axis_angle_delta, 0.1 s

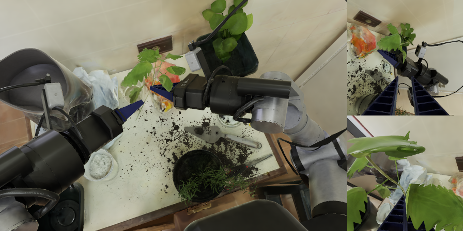R 459 -5 251, 57 77 -27, 55 -61 -57, 2. L 372 48 375, 50 -75 -43, -10 -54 84, 27. Camera 179 33 840, 31 -10 -95, -31 -95 0

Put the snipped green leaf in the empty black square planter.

right position: 0.0 0.0 0.0; rotation: -0.63 -0.75 -0.21 0.1; gripper: 0.1
left position: 1.7 -1.7 -1.0; rotation: -0.06 0.41 0.91 1.1
